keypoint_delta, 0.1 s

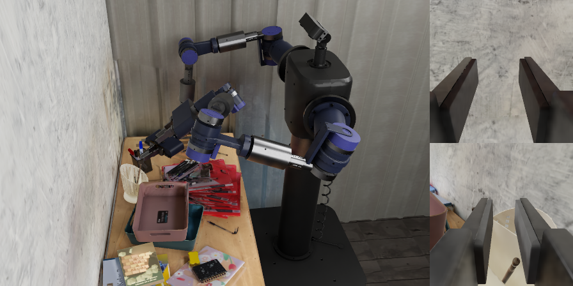R -304 1150 1576, -61 0 -79, -79 -11 61, 15. L -209 944 1418, -78 61 -10, 13 0 -99, 28. Camera 1333, 0 56 83, 100 0 0

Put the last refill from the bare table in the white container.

R498465525521524491524520479 L501503501499500505501501496
